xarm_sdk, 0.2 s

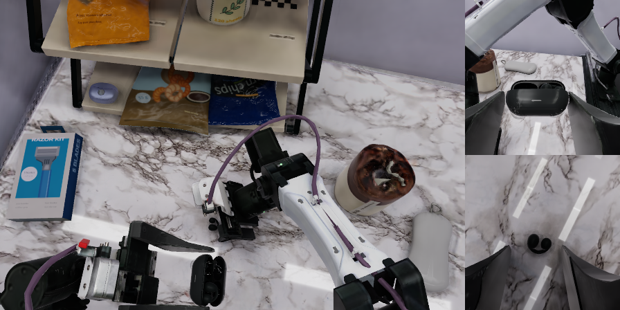R 318 66 20, -41 70 -59, 87 49 -3, 58. L 191 48 228, 19 -95 25, -98 -20 0, 69. Camera 156 -5 777, 38 10 -92, 25 -97 0
right.set_servo_cartesian([317.9, 66.0, 19.7, -177.2, -54.1, 116.9])
right.set_gripper_position(475)
left.set_servo_cartesian([190.6, 48.4, 228.2, 0.9, -75.4, 100.4])
left.set_gripper_position(563)

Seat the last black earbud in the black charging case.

right.set_servo_cartesian([318.1, 66.8, 19.1, -177.6, -54.1, 117.3])
right.set_gripper_position(473)
left.set_servo_cartesian([190.4, 48.3, 228.1, 0.8, -75.4, 100.4])
left.set_gripper_position(232)
